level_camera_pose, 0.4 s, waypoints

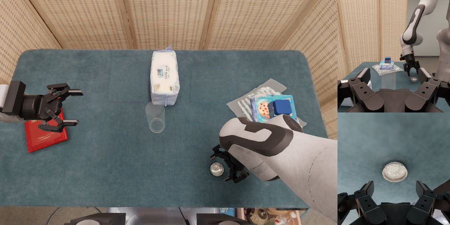R 197 809 95, -39 89 -23, 50 0 -86, 75. L -260 583 242, 100 0 1, 1 0 -100, 85. Camera 860, 1 93 36, 100 -1 0
R549702274461589477550500414075 L435646311600500501501500400085

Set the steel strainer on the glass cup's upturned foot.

R549708274462590478551500414074
